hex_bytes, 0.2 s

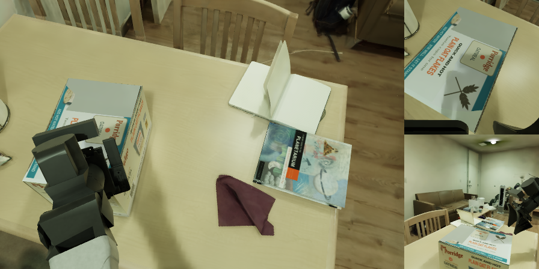R -205 580 242, -24 68 70, 94 0 33, 71. Camera 814, 0 85 52, 100 0 0

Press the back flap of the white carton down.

7D18207B67D97C78060AF
